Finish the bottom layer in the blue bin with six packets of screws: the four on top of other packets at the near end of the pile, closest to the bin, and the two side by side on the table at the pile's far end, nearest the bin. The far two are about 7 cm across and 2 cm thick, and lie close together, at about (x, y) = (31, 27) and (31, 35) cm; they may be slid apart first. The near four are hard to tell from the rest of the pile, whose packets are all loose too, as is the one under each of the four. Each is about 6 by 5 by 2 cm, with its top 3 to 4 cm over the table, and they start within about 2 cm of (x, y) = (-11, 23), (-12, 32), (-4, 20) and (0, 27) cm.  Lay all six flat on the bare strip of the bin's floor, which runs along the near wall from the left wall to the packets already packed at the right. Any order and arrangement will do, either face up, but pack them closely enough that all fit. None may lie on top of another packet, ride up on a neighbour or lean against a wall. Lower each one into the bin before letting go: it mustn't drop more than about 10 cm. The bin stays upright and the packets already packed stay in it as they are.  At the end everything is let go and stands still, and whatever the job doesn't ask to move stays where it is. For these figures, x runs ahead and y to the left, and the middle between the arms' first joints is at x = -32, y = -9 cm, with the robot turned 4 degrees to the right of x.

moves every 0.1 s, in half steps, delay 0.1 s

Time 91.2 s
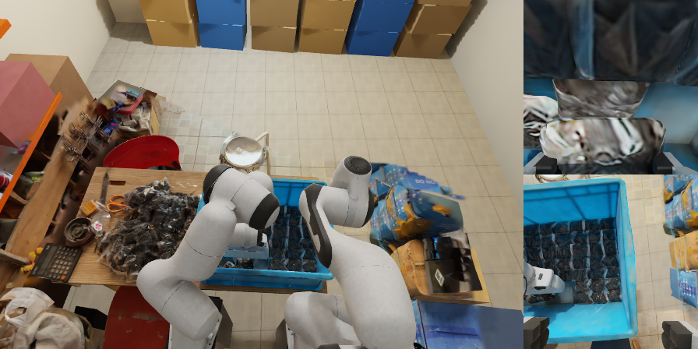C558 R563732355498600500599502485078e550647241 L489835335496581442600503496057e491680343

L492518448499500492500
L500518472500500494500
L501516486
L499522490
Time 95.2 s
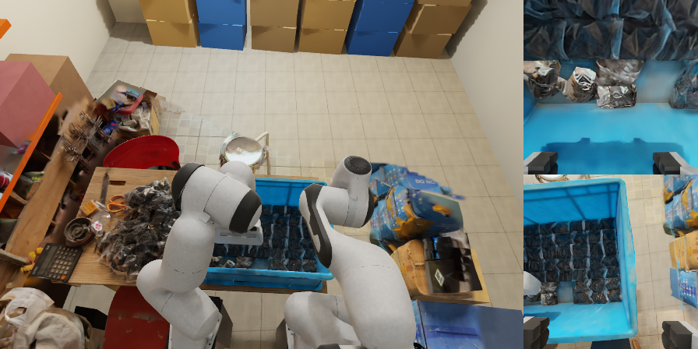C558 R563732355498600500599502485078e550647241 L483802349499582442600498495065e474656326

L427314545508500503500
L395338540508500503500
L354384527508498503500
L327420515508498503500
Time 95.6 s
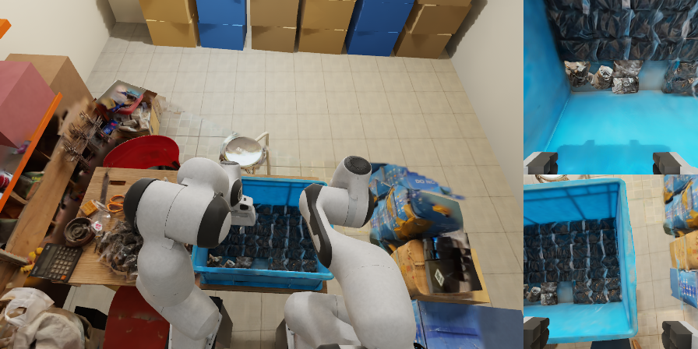C558 R563732355498600500599502485078e550647241 L471778358499583444600498494065e458644312

L312454502508500503500
L309474494506502502500
L311482492506502502500
L313486495506502502500
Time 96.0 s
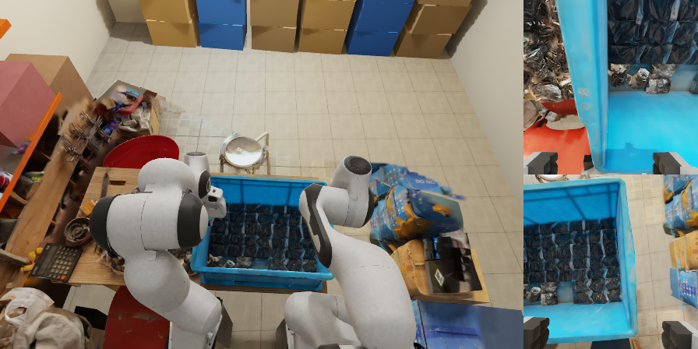C558 R563732355498600500599502485078e550647241 L441774360499584446600498496065e448642307

L316490501508504501500
L314492507510504503500
L325526493508504505500
L334562476507504508500
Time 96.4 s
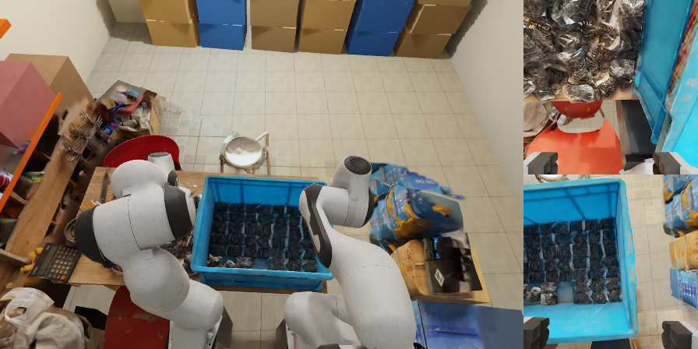C558 R563732355498600500599502485078e550647241 L413773359502587451600496496065e443643309

L380612449501506508500
L422650425497506510500
L467674410495506508500
L497686402494504506500
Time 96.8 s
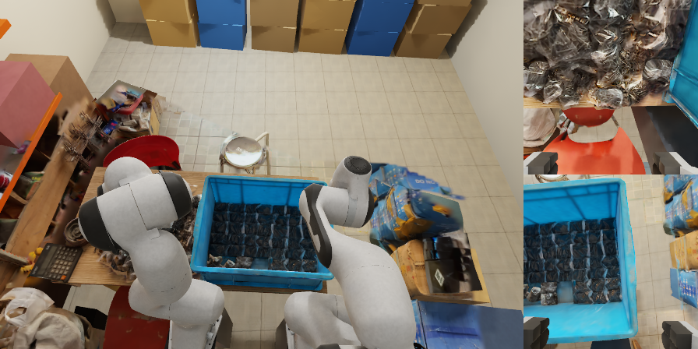C558 R563732355498600500599502485078e550647241 L397790351500589455600498495065e440649321

L509680403494504504500
L509670407496504504500
L506642423
L505618437
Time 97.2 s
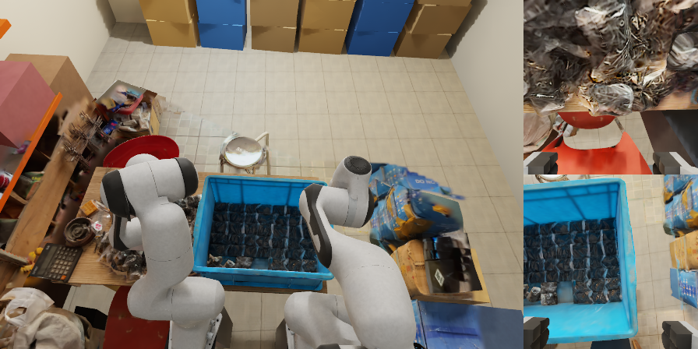C558 R563732355498600500599502485078e550647241 L398815336498588453600499494065e438663341

L505584462
L505556482
L502530504
L501514514
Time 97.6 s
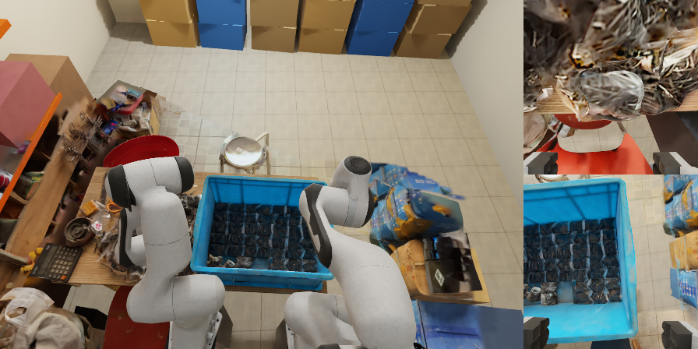C558 R563732355498600500599502485078e550647241 L398826328498587451600499493065e433674350

L503504520
L503502518
L505502516
L505502516
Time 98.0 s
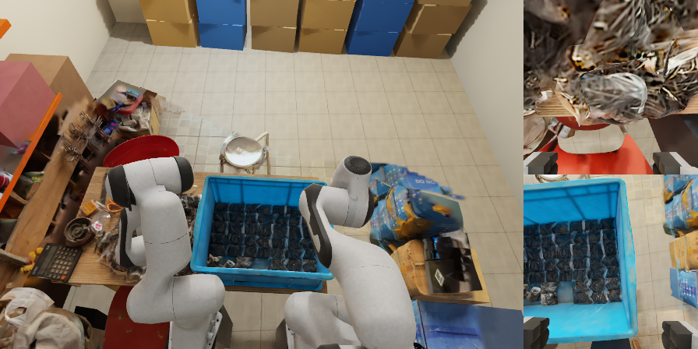C558 R563732355498600500599502485078e550647241 L398826328497588452600499493065e432675351

L505500514
L503500508
L502498504
hold
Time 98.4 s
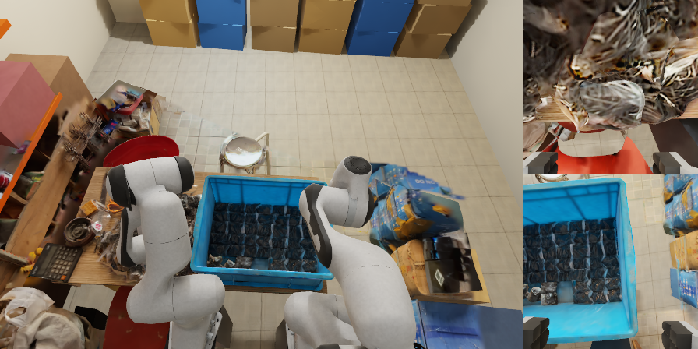C558 R563732355498600500599502485078e550647241 L398827330497588453600499493065e432675351

hold
hold
L502522496500498500511
L503546490500496500511
L503562490500496500508
